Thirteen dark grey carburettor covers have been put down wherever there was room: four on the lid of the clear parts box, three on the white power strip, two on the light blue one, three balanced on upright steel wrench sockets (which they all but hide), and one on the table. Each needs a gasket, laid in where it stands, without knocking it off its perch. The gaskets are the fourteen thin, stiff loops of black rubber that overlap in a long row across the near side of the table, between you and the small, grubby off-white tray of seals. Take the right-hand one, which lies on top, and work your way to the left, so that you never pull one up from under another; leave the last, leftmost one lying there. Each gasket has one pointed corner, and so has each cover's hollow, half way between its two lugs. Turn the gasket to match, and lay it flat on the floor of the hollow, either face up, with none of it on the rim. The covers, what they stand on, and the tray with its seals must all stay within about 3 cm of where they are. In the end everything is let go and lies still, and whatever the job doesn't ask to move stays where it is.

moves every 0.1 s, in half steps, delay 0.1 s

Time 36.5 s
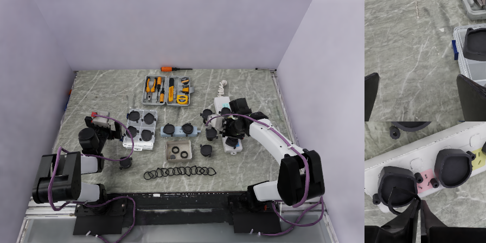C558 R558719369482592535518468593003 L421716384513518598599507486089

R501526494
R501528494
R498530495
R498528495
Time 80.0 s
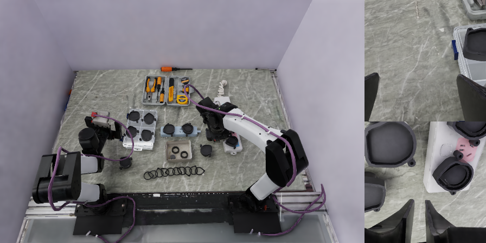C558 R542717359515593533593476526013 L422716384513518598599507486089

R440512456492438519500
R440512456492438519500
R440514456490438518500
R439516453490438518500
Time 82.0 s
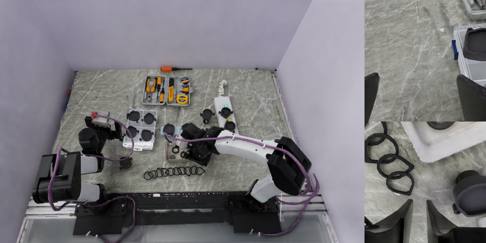C558 R522728338480597511534496594016 L422716384513518598599507486089

R483522486492484507500
R484516487493488508500
R486514488493490508500
R488514489493492508500
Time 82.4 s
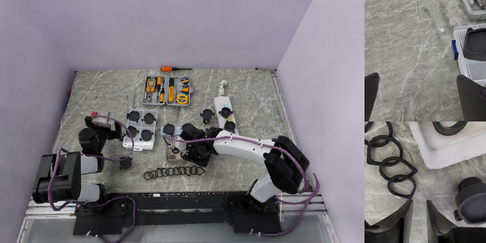C558 R521729338479597510531497595016 L422716384513518598599507486089

R488514489493492508500
R490512490494492506500
R491508495495494504500
R495504497
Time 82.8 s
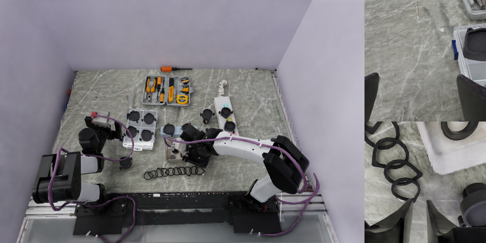C558 R520730336477597507527500596016 L422716384513518598599507486089

hold
hold
hold
hold
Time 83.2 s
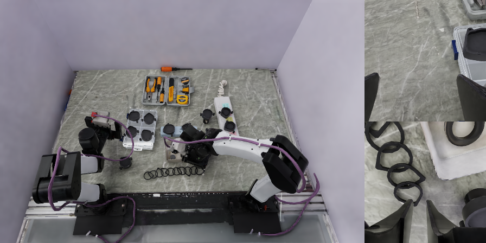C558 R519731336476597506526501596016 L422716384513518598599507486089

R505508503501494498500
R507518504501486498500
R507522504501482498500
R504520505500482500500
R502518505502488501500
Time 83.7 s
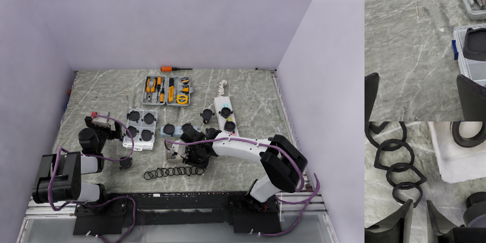C558 R520733336477597504519501598016 L422716384513518598599507486089

R499516506502494501500
R499514506
R499508506
R499504506
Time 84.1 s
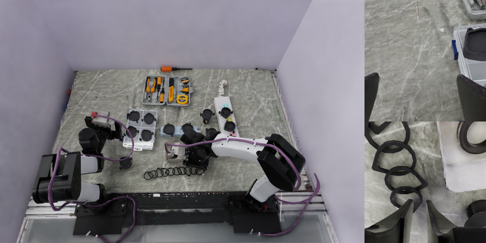C558 R520735336476597503516501599016 L422716384513518598599507486089

R502502505
R502502505
R503506504
R503508504
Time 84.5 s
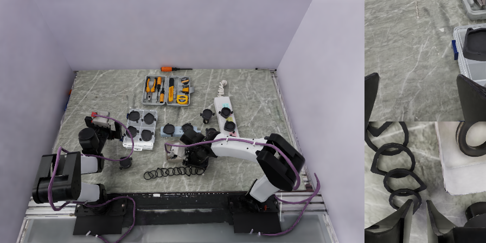C558 R520736336476597504516500599016 L422716384513518598599507486089

R503508504
R503506504
R502504505
R503502504
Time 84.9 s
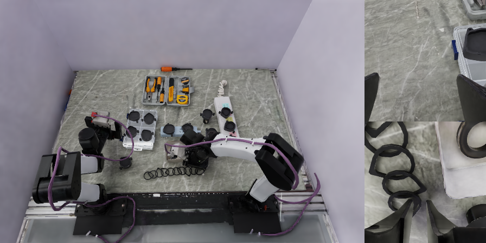C558 R520737336476597504516500599016 L422716384513518598599507486089

R503502504
R503502504
R503502504500502500484
R503502504500502500484
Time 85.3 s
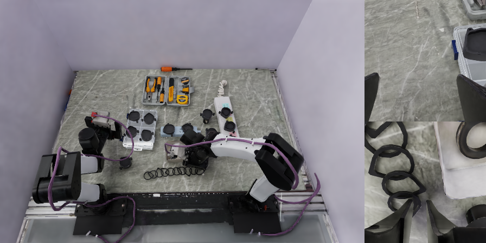C558 R520737336476597504516500599010 L422716384513518598599507486089

R502502501500502500490
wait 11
R503488499
R503474499
R504456502501512498497
R504438505502526496498
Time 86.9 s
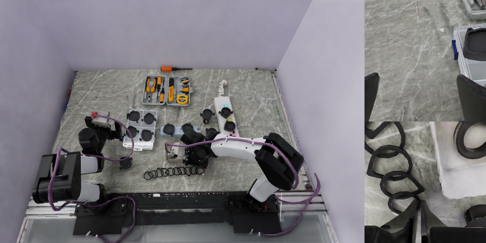C558 R520737336476597503516501599004 L422716384513518598599507486089

R504416518506540497497
R501398535510552499498
R505396549513558498498
R515404556512562495497
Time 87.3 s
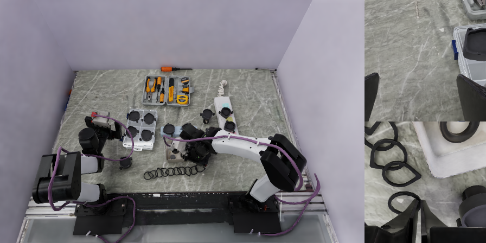C558 R520727339478597508534500594004 L422716384513518598599507486089

R524416561509564491498
R528424565508564489497
R530436571507564488497
R532448572506562485498
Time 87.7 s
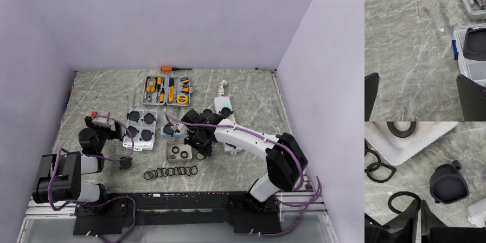C558 R522717349484597518559495580004 L422716384513518598599507486089

R533456573504562484497
R535456574506562485498
R533458577506562485498
R535462578506562485497
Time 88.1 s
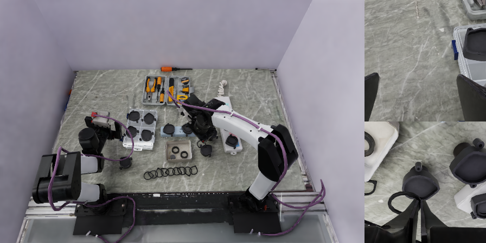C558 R525714361495598521579491560004 L422716384513518598599507486089

R535466578506562485498
R536468576504562484498
R537472575504562484498
R537472575504560484498
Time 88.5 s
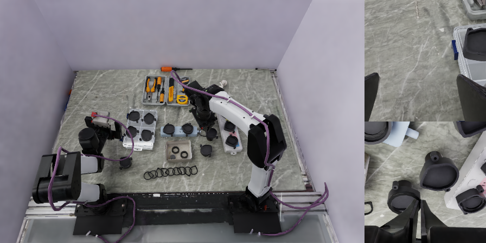C558 R528712374506598521592487536004 L422716384513518598599507486089

R539476571502560483498
R540478569500560484498
R532478545500546487497
R533482536499542486498
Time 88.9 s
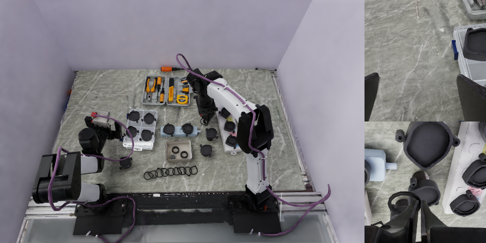C558 R532713387514597518598484510004 L422716384513518598599507486089

R531480526499538486498
R527478535500538487498
R527482526500530487498
R528486515499528486498
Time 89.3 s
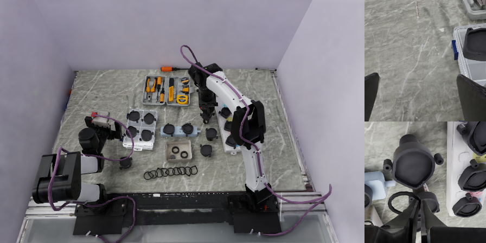C558 R533713393519597513598481495004 L422716384513518598599507486089

R527484510500524487498
R520482513502522488498
R522484514502520488498
R523486512501520489498
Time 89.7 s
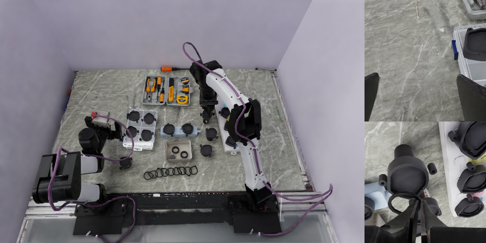C558 R534714395522597510597480486004 L422716384513518598599507486089

R524486511500518488498
R524486511500518488498
R520482509501514489498
R519482499501510489497
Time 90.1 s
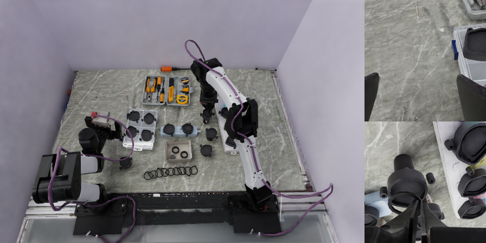C558 R535716398523597508596479480004 L422716384513518598599507486089

R518478492501508489498
R516476495503506490497
R516476495503504490498
R515476497503504490498
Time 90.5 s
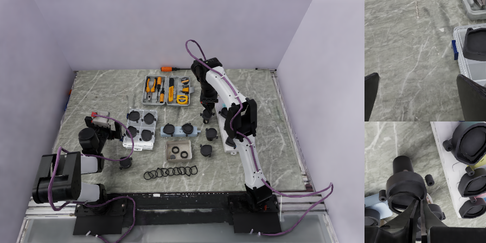C558 R536716398524597507595478478004 L422716384513518598599507486089

R513480498505504491498
R510484499504502493498
R505494498
R501496498
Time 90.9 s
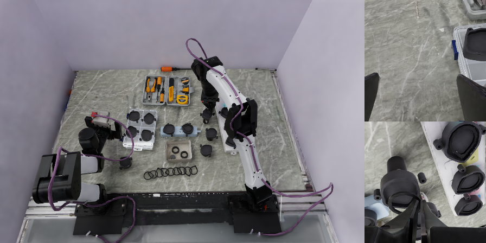C558 R538714398529596508594474476004 L422716384513518598599507486089

R498496499
R496496500
R496496500
R496496500
R497496501
R497496501
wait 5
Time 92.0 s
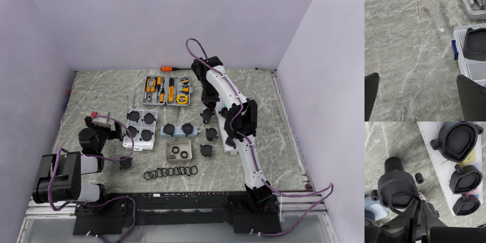C558 R538713398529595508593474476004 L422716384513518598599507486089

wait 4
R493500496501500503498
R489500494504502502498
R489506494
R490512493
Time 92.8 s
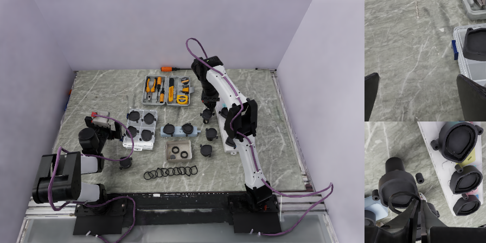C558 R538714397529595508593473476004 L422716384513518598599507486089

R490512497
R491510500
R492508502505502503498
R492504502505502503498
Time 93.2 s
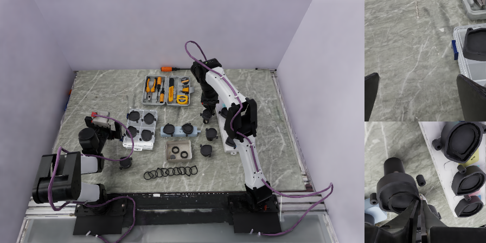C558 R538716397530595507593473476004 L422716384513518598599507486089

R493500501505502503498
R494500499
R495498497
R494496499
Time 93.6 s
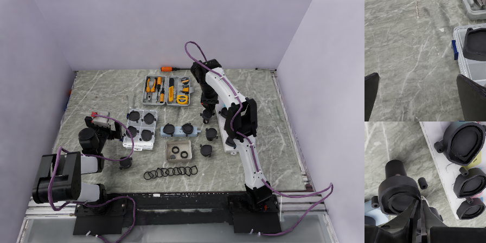C558 R538717397529595507593473475004 L422716384513518598599507486089

R494494499
R494494499
R494496499
R496500498
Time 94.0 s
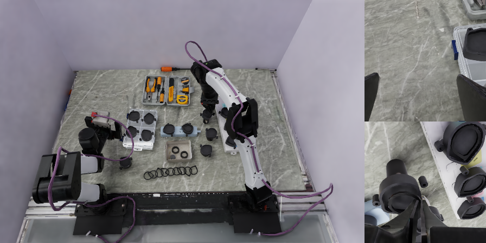C558 R537716397529595509593475474004 L422716384513518598599507486089

R498504499
R501504498
hold
hold
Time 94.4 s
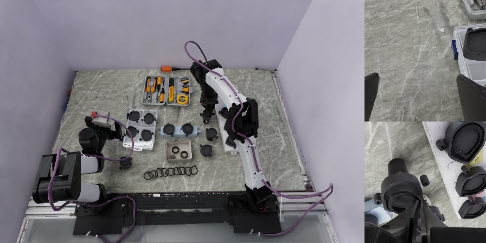C558 R537716397529595509593475474004 L422716384513518598599507486089

hold
R502508501
R502512501500498500498
R502514501
R502508501
hold
R500496504
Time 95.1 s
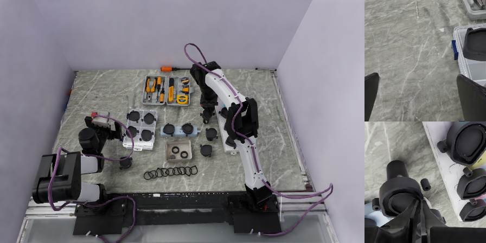C558 R537719397529595509593474474004 L422716384513518598599507486089

R498496504
R498498504
hold
hold
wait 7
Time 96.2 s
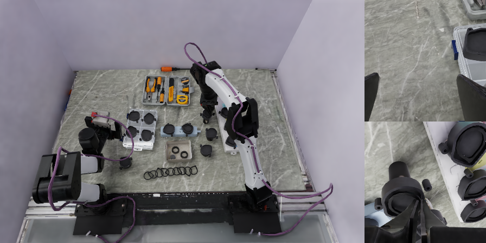C558 R537718397528595510593475474004 L422716384513518598599507486089

hold
hold
R501504498
R501504498
R501504498
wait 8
R500502500500500500514
R500504500500500500510
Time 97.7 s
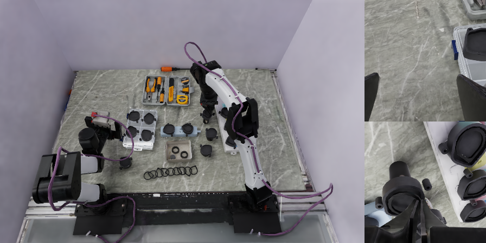C558 R537718397528595510593475475004 L422716384513518598599507486089

R500504500500500500508
hold
hold
hold
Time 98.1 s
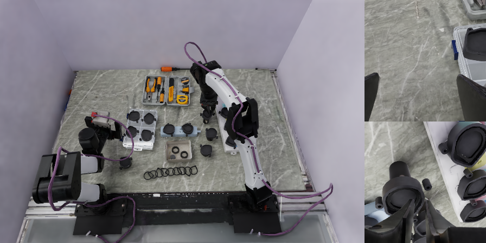C558 R537718397528595510593475475013 L422716384513518598599507486089

hold
hold
hold
hold
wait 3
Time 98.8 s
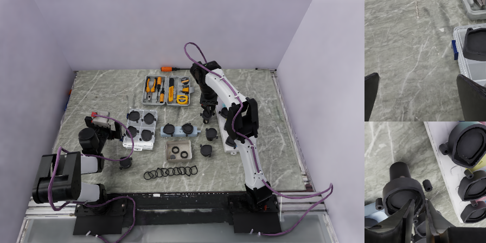C558 R537718397528595510593475475013 L422716384513518598599507486089

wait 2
R500476500
R500454500
R494438474501500503500
R487434448502500505500
R484458412500500504500
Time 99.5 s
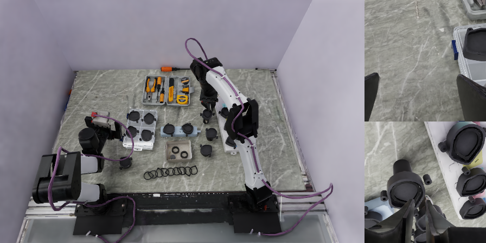C558 R536714397528595511594476475013 L422716384513518598599507486089

R477460401504502509500
R471460407513504514500
R472468451516506516500
R472484455516508516500
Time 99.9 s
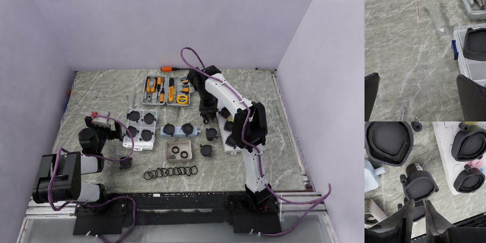C558 R534710379527596510595476479013 L422716384513518598599507486089

R471500452515510515500
R472508430511510513500
R470496450511508513500
R468492453514508517500
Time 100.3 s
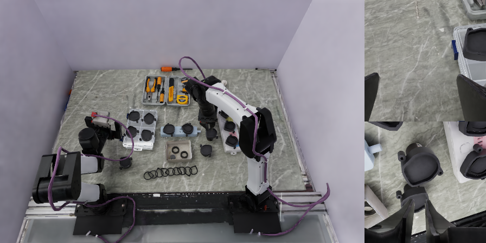C558 R531712369524596511595478479013 L422716384513518598599507486089

R469500452516510518500
R472512430512510516500
R473502449511508513500
R467502452512508516504
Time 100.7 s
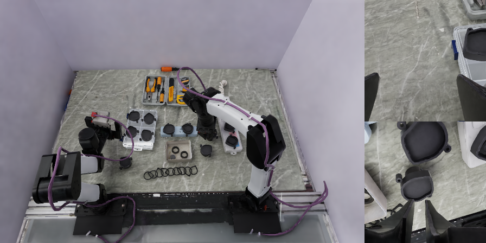C558 R529714358521597515596483479013 L422716384513518598599507486089

R469510452512510516500
R471522432510510515500
R473510449508508514500
R470512454509510516500
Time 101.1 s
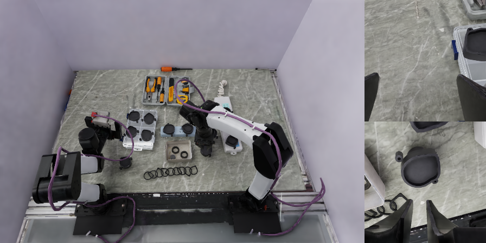C558 R526718348518597518597486479016 L422716384513518598599507486089

R470520454511512517500
R474530443508512514500
R474522452507508513500
R472520471508510514500
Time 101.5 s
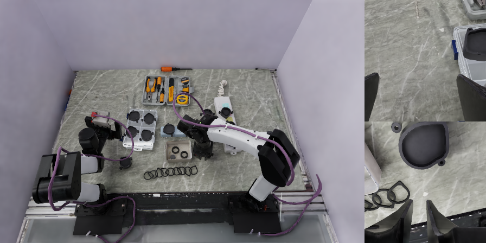C558 R524722339515597520597490479016 L422716384513518598599507486089

R479522484508512514500
R482524483507510513500
R483520486508508511500
R481514492508508511500
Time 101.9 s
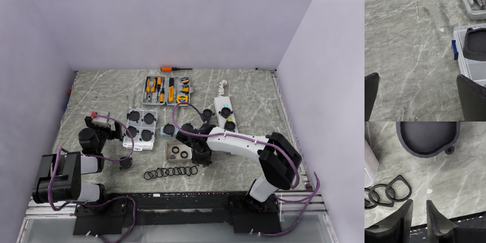C558 R523727335512597521597493477016 L422716384513518598599507486089

R482510495506508510500
R486508497506508510500
R489508496504508509500
R489508494505506507500
